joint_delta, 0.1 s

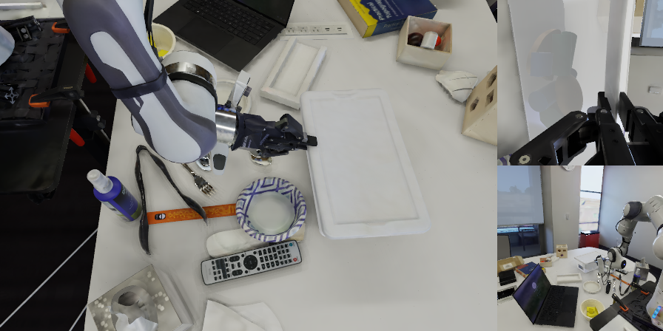R joints -29 56 5 -106 154 127 -88, 683 -221 119, 95 -3 -32, 32 0 95, 15. Camera 537 -553 689, 3 45 -89, 100 -6 0

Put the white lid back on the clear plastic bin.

R497495500486498493498485
